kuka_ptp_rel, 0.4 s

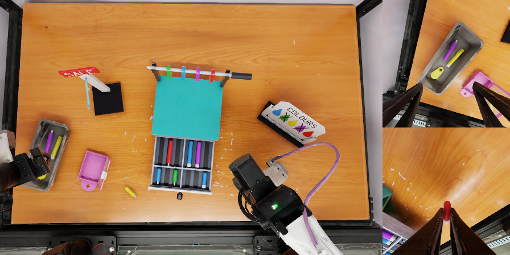R joints 35 84 49 -53 2 88, 198 -174 61, 6 0 -100, -79 -61 -4, 10. L joints 22 80 58 -56 0 0, 252 411 115, 18 8 -98, 38 -92 0, 88. Camera 298 -3 755, 8 -2 -100, 0 -100 2

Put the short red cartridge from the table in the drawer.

R: PTP_REL {A1 13.42, A2 7.74, A3 11.79, A4 -2.00, A5 5.81, A6 -9.74}
R: GRIP(6.6)
L: GRIP(88.4)
